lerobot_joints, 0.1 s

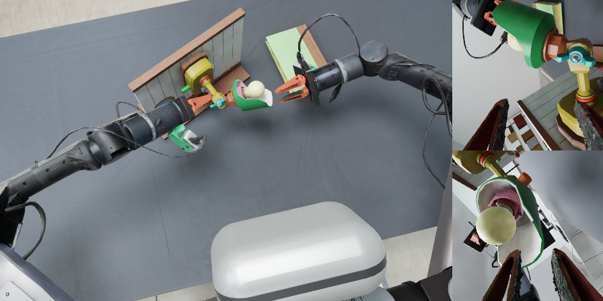R joints 23 136 -102 74 -57 24, 481 -158 212, -8 97 -23, -55 -23 -80, 22. L joints -33 136 -64 26 24 94, 493 42 278, 38 -82 -43, 18 52 -83, 51. Camera 164 69 1029, 26 -7 -96, -25 -97 0
{"right_j1.pos": 23.0, "right_j2.pos": 136.5, "right_j3.pos": -102.5, "right_j4.pos": 73.8, "right_j5.pos": -57.1, "right_j6.pos": 23.7, "right_grip.pos": 24, "left_j1.pos": -33.4, "left_j2.pos": 135.8, "left_j3.pos": -63.8, "left_j4.pos": 26.0, "left_j5.pos": 23.6, "left_j6.pos": 93.6, "left_grip.pos": 57}

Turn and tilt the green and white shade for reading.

{"right_j1.pos": 22.8, "right_j2.pos": 136.4, "right_j3.pos": -102.4, "right_j4.pos": 73.7, "right_j5.pos": -56.9, "right_j6.pos": 23.4, "right_grip.pos": 23, "left_j1.pos": -33.4, "left_j2.pos": 135.8, "left_j3.pos": -63.8, "left_j4.pos": 26.0, "left_j5.pos": 23.6, "left_j6.pos": 93.6, "left_grip.pos": 56}
